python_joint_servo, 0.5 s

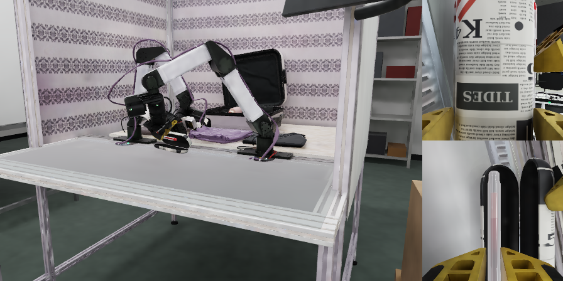R joints 129 124 97 -75 37 54, -161 42 74, 57 26 -78, 82 -26 51, 9. L joints -67 100 40 -46 66 30, -73 66 53, -89 -20 -40, -43 11 90, 60. Camera -1213 -687 312, 88 44 -20, 45 -89 0
right.servo_j([2.257, 2.172, 1.698, -1.306, 0.639, 0.942])
right.gripper.move(0.009)
left.servo_j([-1.172, 1.753, 0.693, -0.804, 1.151, 0.530])
left.gripper.move(0.060)

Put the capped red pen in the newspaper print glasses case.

right.servo_j([2.247, 2.219, 1.731, -1.331, 0.673, 0.936])
right.gripper.move(0.001)
left.gripper.move(0.054)
